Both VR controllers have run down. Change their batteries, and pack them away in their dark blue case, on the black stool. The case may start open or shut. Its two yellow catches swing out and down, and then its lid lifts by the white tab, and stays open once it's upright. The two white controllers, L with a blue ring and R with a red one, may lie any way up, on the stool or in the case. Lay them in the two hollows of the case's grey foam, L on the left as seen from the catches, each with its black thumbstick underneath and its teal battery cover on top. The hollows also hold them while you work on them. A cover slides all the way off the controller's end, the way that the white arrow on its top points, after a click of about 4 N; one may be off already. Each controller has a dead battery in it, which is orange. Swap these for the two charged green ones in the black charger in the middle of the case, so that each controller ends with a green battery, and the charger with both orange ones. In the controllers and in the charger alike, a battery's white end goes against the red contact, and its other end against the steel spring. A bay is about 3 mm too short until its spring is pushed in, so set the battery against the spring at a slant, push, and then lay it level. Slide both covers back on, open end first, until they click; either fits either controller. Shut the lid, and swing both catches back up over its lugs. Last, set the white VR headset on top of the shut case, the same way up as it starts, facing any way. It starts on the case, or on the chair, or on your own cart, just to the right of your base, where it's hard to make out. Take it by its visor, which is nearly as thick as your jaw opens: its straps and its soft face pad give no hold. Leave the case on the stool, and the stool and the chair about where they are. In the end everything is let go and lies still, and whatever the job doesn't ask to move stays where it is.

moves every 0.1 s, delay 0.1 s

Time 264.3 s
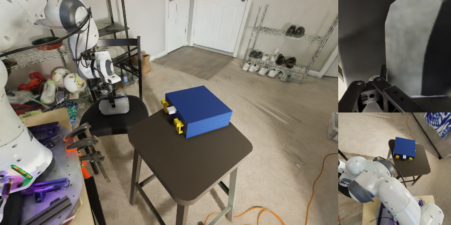C540 R412674475508599485483516597076e408525404

R500499499500500500460
R500499499500500500460
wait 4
R500491499
R500482499
R500471498
R501460498
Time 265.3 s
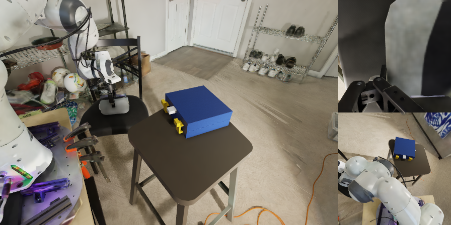C540 R412674475508599485482516597076e408523404

R502443496
R503430493
R506420487
R507414482
